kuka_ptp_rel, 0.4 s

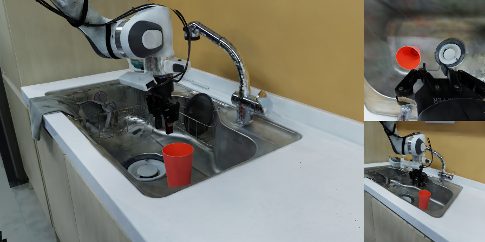R joints 25 39 -10 -93 2 131 15, 661 176 268, 0 -8 -100, 1 100 -8, 54. Camera 183 -538 663, 56 73 -40, 79 -61 0

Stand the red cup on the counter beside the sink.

PTP_REL {A1 -0.03, A2 -0.44, A3 -0.70, A4 -1.07, A5 -1.29, A6 0.29, A7 -0.16}
GRIP(45.2)
